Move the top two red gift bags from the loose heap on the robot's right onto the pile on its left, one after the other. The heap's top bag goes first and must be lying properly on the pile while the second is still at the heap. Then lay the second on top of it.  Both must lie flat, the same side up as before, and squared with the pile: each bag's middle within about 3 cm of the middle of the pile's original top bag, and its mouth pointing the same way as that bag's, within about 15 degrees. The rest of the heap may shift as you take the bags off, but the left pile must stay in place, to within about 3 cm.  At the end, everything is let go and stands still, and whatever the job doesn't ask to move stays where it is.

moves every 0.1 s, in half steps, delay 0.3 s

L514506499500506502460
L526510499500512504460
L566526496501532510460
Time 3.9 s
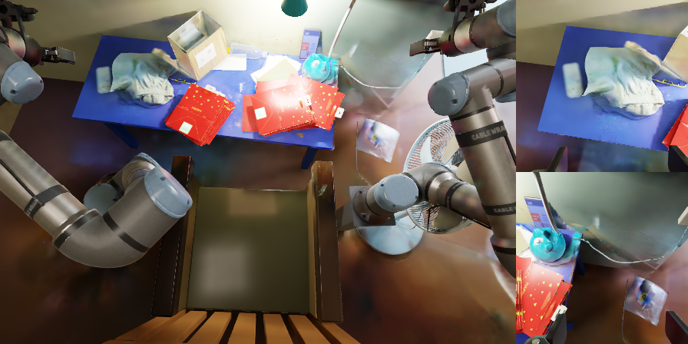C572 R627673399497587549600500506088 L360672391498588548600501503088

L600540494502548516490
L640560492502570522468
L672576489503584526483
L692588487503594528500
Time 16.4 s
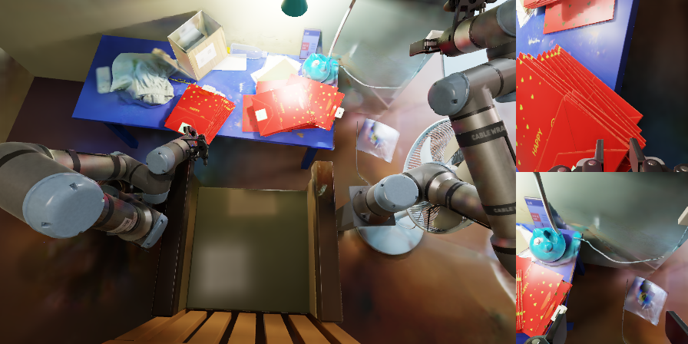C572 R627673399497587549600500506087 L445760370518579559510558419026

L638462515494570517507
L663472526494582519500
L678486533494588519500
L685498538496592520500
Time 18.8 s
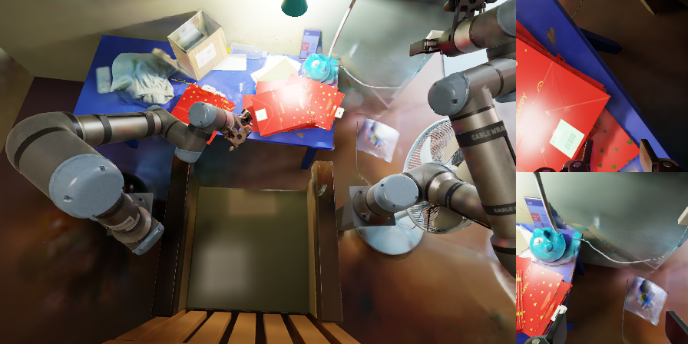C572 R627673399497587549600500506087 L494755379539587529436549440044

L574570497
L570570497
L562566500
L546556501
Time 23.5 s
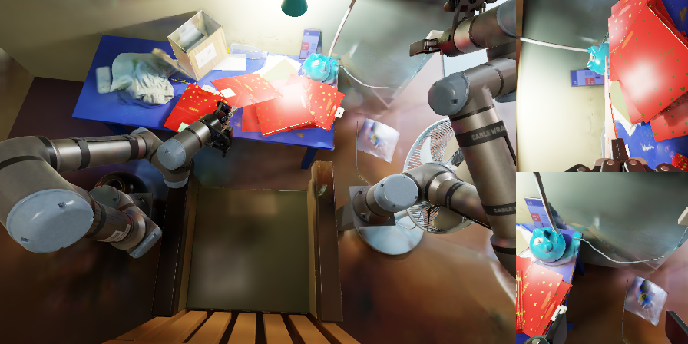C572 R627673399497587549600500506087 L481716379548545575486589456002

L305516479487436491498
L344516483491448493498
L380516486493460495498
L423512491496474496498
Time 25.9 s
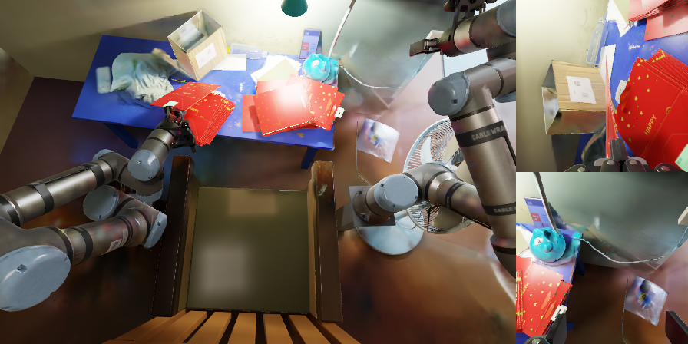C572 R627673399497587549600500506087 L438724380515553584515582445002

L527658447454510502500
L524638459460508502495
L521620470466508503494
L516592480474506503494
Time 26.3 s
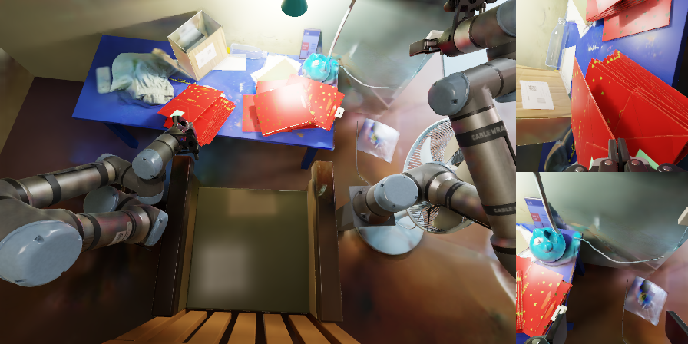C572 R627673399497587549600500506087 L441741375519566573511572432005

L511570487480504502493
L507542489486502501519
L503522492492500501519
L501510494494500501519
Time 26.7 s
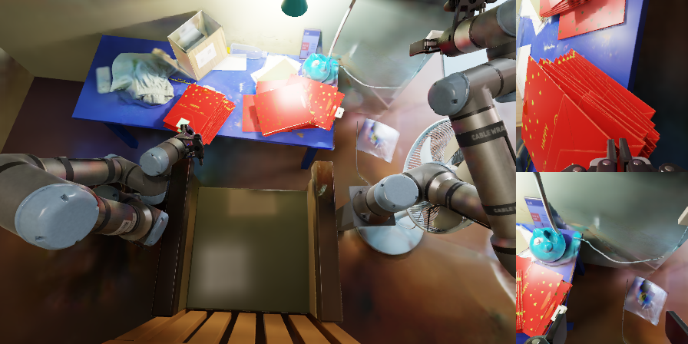C572 R627673399497587549600500506087 L444756371520576562508562422008

L500504496496500500519
L500502498498500500511
hold
hold
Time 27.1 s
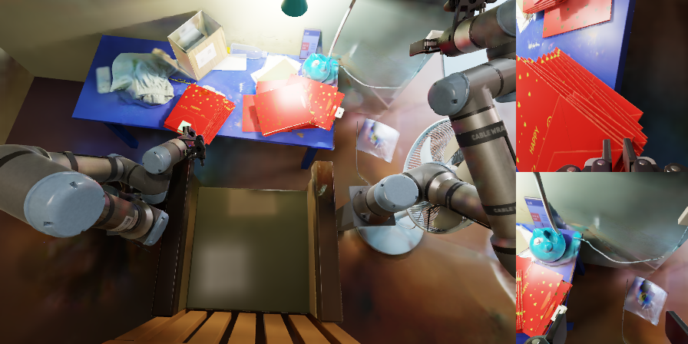C572 R627673399497587549600500506087 L444760370520579558507558419021

hold
L500486496500500500518
L501474492500500500518
L517444488500500500518
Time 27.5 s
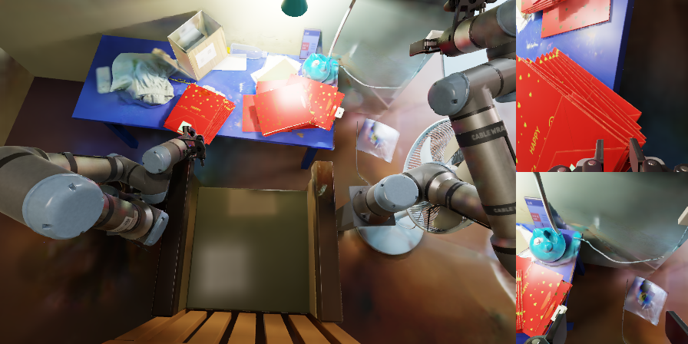C572 R627673399497587549600500506087 L445760369520579558507558419026

L533420485500500500518
L555404487500500500507
L573396489
L588398491
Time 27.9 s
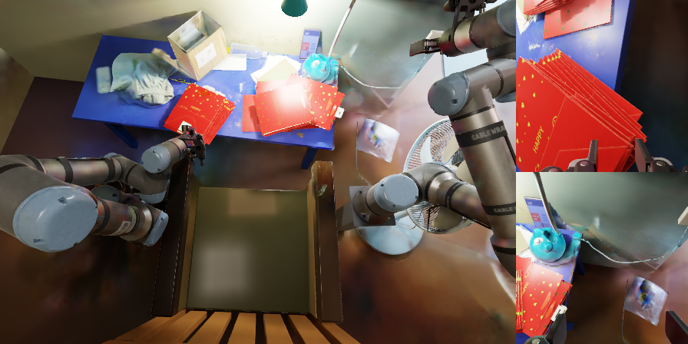C572 R627673399497587549600500506087 L445757369520579558507558419040

L596402495
L584420498
L572436499
L548458499
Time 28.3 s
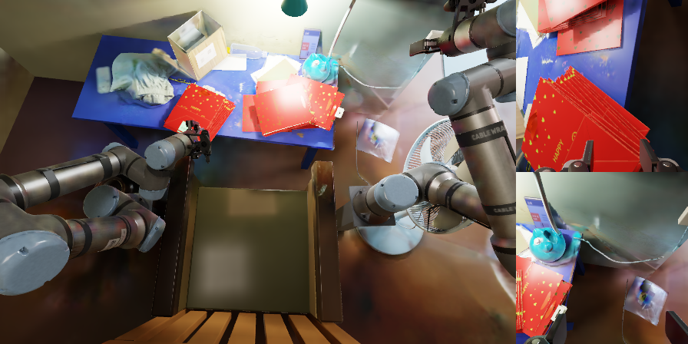C572 R627673399497587549600500506087 L453745368520579558507558419044

L530476499
L516488498
L508494499
L504498500
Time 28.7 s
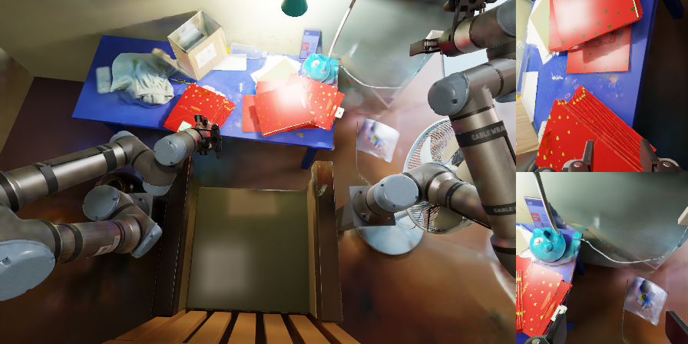C572 R627673399497587549600500506087 L462737368520579558507558419044

hold
hold
hold
hold
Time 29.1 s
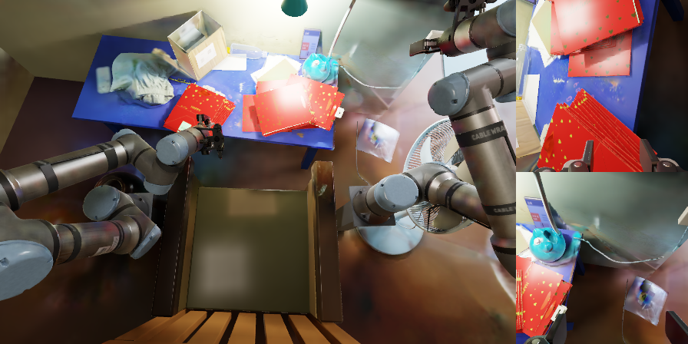C572 R627673399497587549600500506087 L463736368520579558507558419044

hold
hold
hold
hold
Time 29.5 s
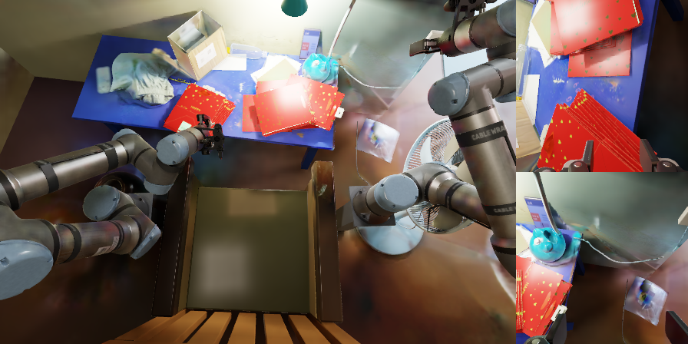C572 R627673399497587549600500506087 L463736368520579558507558419044

hold
hold
hold
hold
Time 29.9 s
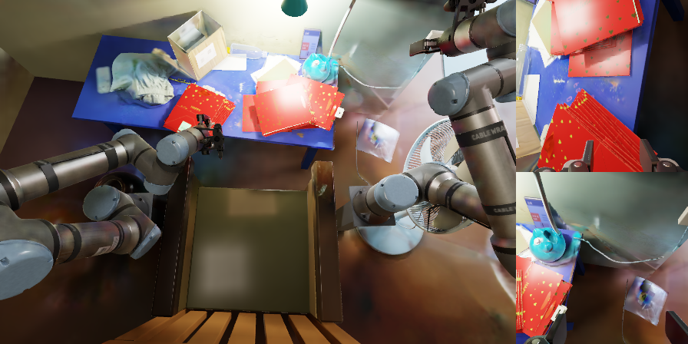C572 R627673399497587549600500506087 L463736368520579558507558419044

hold
hold
hold
hold
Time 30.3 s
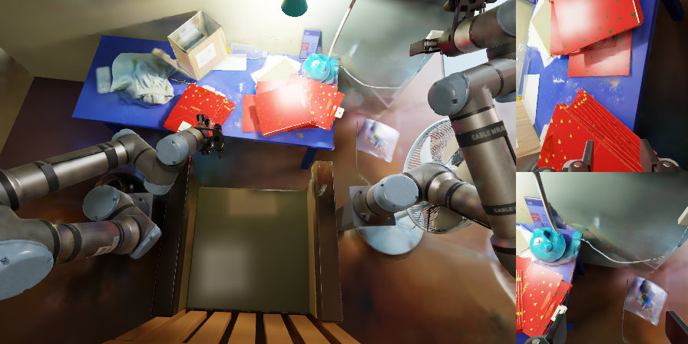C572 R627673399497587549600500506087 L463736368520579558507558419044

done
